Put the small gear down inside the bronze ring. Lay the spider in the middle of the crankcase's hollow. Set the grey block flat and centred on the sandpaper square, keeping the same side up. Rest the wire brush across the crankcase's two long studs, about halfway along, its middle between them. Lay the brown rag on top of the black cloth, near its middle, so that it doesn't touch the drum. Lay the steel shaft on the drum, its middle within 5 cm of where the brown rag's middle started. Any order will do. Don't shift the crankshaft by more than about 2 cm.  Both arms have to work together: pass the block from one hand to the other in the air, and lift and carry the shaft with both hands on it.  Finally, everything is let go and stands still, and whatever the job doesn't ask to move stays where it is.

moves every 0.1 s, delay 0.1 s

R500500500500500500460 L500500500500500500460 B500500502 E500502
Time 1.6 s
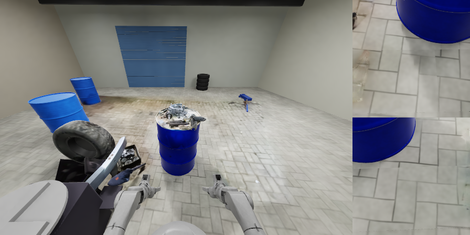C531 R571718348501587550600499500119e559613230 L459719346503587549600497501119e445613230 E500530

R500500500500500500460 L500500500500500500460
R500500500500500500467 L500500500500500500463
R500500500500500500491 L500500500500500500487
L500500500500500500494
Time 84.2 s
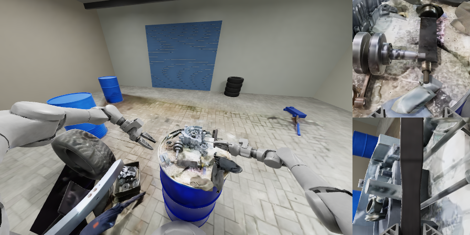C531 R578653401436537567541591490019e598593279 L461636378569572495493500400054e411533311 E500530

R500503503
R500503503
R500504502
R500502502501500499532
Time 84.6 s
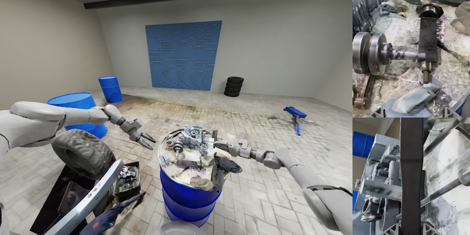C531 R578655401436536567541591491019e598593280 L461636378569572495493500400054e411533311 E500530

R500500502501500499532
R500500502501500499522
hold
hold
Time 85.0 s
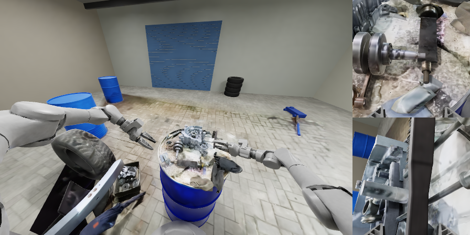C531 R578654402436536568542590491049e598593280 L461636378569572495493500400054e411533311 E500530

R499502500
hold
R503498496
R507494492
R510491491
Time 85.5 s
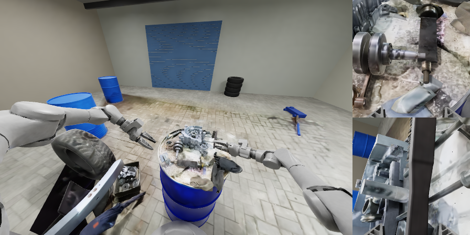C531 R578654401436536568542590492049e598593279 L461636378569572495493500400054e411533311 E500530

R509492490
R509492490
R509493490
R505490494499498499500
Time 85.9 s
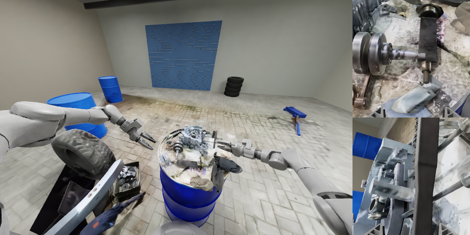C531 R582650397436536568542590492049e602593275 L461636378569572495493500400054e411533311 E500530

R502487497499497498500e512492498
R501483500500497497500e513491499
R505483502501497496500
R502487501501497497500
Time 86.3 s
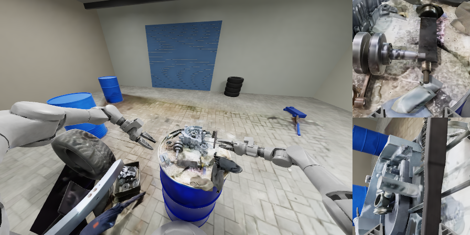C531 R582645396435539565546589493049e605590275 L461636378569572495493500400054e411533311 E500530

R500486501501493494500
R499485500501489491500
R502482504502493493500
R503480505503493493495
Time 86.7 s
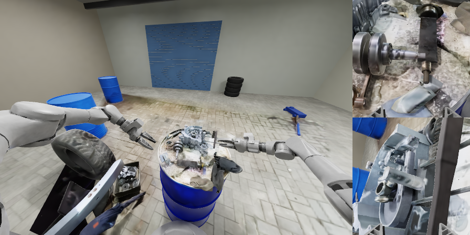C531 R582642395432544559554584499049e608586278 L461636378569572495493500400054e411533311 E500530

R501484501502489491495
R502482504502492493500
R504478507503493493500e509479512
R501484501502489491500e509476514
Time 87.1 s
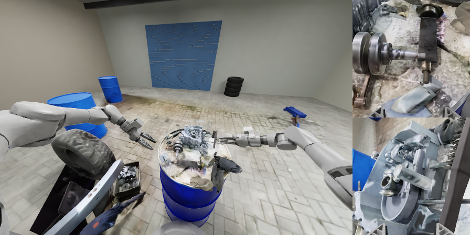C531 R581639394430552549563577508044e610579284 L461636378569572495493500400055e411533311 E500530

R506478507503493493500
R506475510504494493500
R502482503502490490500
R500483504502492493500
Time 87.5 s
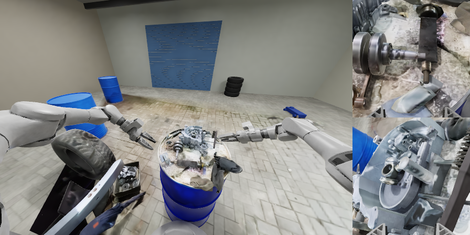C531 R582634394431560540571568519044e612573288 L461636378569572495493500400055e411533311 E500530

R500484507502497498500
R501494503
R500497502
R500498501
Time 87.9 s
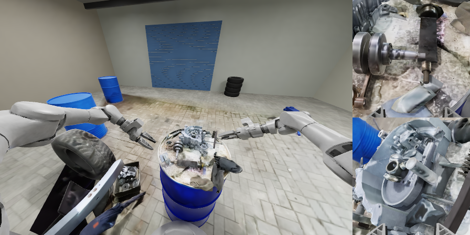C531 R582631396431561540571567522044e612570291 L461636378569572495493500400055e411533311 E500530

R500498501
R500498501
hold
hold
hold
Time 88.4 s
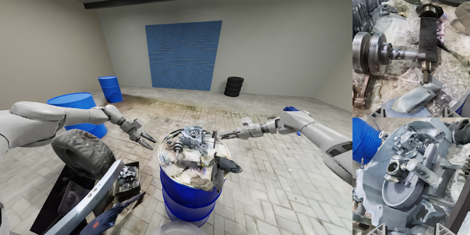C531 R582630396431561540571567522044e612570291 L461636378569572495493500400055e411533311 E500530

R497500500500499499500e501500499
R488500501501497497500e500499500
R477500502502493493500e500496503
R465502499502488489500e500492506
R457501498503485486500e500488509
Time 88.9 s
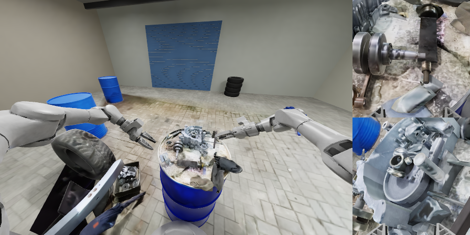C531 R573633395434567533575559530044e612568292 L461636378569572495493500400055e411533311 E500530

R452500495504483483500e500486509
R449502488505481482500e501484509
R449505478505480481500e502482508
R454509470505479481500e503480507
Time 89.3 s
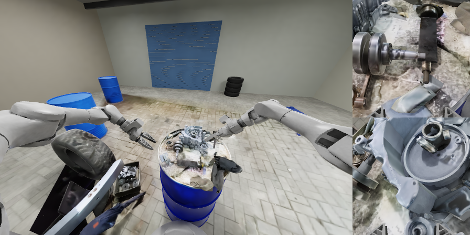C531 R553638388446582520576538552044e612563295 L461636378569572495493500400055e411533311 E500530

R460512460505478481500e504479507
R469513454505478481500e505478505
R479514447504479482500e506477503
R488513444504481484500e507478501
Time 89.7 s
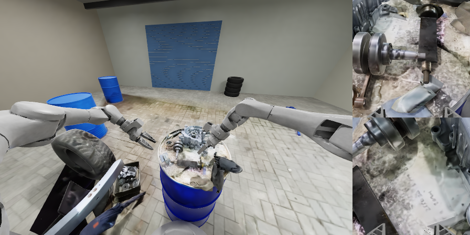C531 R540647366466594510564515576044e614555297 L461636378569572495493500400055e411533311 E500530

R496511444503482486500e507479499
R503510445502484488500e506480499
R506507451502486490500e506482499
R507503461502489492500e504486499
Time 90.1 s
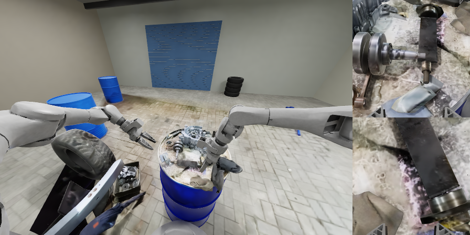C531 R541653344481598506548505588044e616549297 L461636378569572495493500400055e411533311 E500530

R506501471501492494500e503489499
R504500483500496497500e502493500
R501499494e501497500
hold
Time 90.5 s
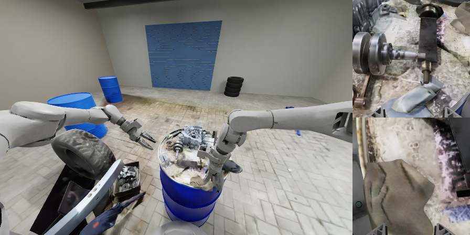C531 R543654334487599505540501592044e617545296 L461636378569572495493500400055e411533311 E500530

hold
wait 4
L505504499501503502500e506499504
L520515495503511509500e520495511
L535524493506522516500e537489519
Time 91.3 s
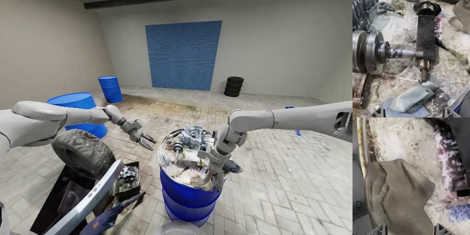C531 R543654334487599505540501592044e617545296 L463639376564576492487501401055e416531313 E500530

L543528493510530521500e553485522
L539529496513535525500e563480520
L533520502516538525500e566477514
L524513509516535523500e562478507
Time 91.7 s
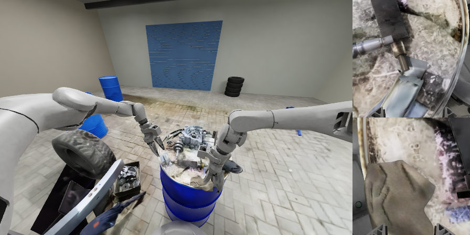C531 R543654334487599505540501592044e617545296 L474651374533593484449504414055e433527320 E500530

L517504512513529518500e550482502
L511499510509519511500e532488499
L506499504504508505500e514493499
L502499501
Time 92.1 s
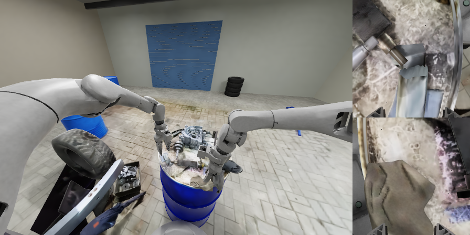C531 R543654334487599505540501592044e617545296 L480653378507599492422501437055e450521321 E500530

hold
hold
hold
L501505500
L502511498
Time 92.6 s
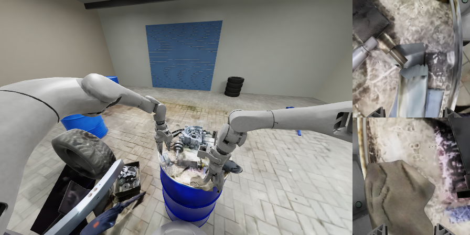C531 R543654334487599505540501592044e617545296 L480654378506600493422500438055e451521321 E500530

L503515498
L502516497
L502516497
L502516498
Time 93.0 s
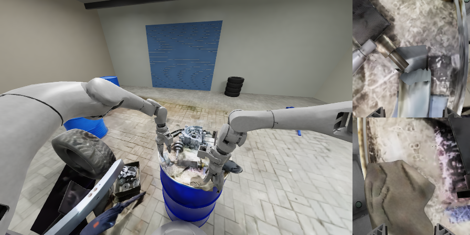C531 R543654334487599505540501592044e617545296 L481659377506600493422501438055e452524321 E500530

L501515498
L500512498
L499509498
L499508499
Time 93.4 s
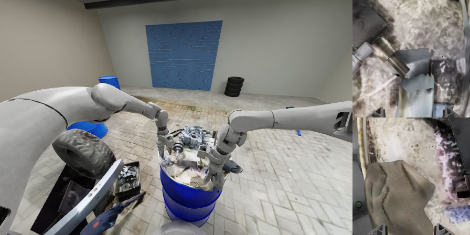C531 R543654334487599505540501592044e617545296 L482663376506600493422501438055e453527322 E500530

L499507499
L499505500500500500493
L498503500500500500493
L499502500500500500486
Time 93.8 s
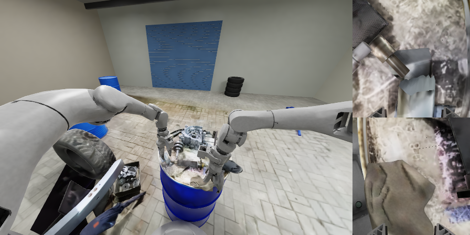C531 R543654334487599505540501592044e617545296 L482665376506600493422501438048e454528322 E500530

L499501499500500500486
L499501499500500500486
L499501500500500500486
L499501500500500500486
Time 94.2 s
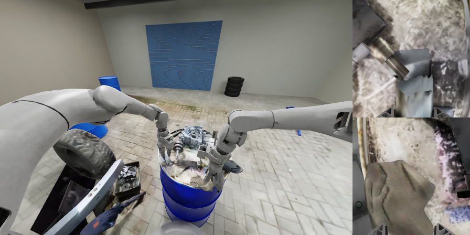C531 R543654334487599505540501592044e617545296 L482665376507600493422501438034e454528322 E500530

L499501500500500500493
L499501500500500500493
L499496500500500500493
L499491500
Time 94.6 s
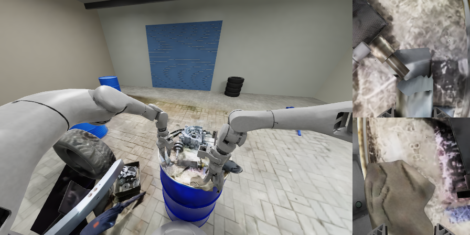C531 R543654334487599505540501592044e617545296 L482665376507600493422501438034e454528322 E500530

L499488501500494500490
L499489502500487500490
L498490503500483500490
L498491503500482500490
